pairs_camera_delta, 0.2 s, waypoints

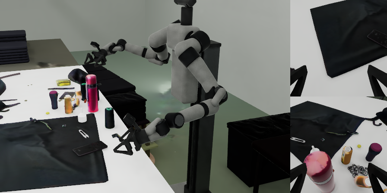R -343 -204 2111, -57 64 -52, -77 -22 59, 89. L -107 199 1375, -89 34 29, 17 -34 93, 89. Base. Camera 824, 0 -94 -34

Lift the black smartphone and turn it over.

R: position x=+0 y=+0 z=+0 rotation rx=+0.0 ry=-0.1 rz=+0.0 | L: position x=+0 y=+0 z=+0 | base forward=+8 left=+5 turn_left=+0.0
